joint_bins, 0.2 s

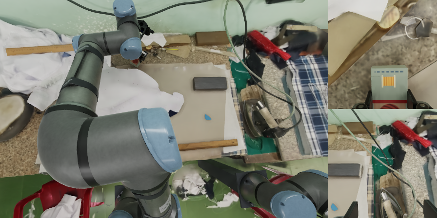R joints -73 -53 -112 -78 81 16, 370 -378 420, 48 -2 -87, -3 -100 0, 88. L joints -85 -130 -77 -63 90 41, 735 237 43, 0 0 -100, -59 -81 0, 49. Camera 291 159 748, 20 -6 -98, -9 -100 4

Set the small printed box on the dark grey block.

128 128 128 128 128 128 255 114 129 130 125 126 145 141
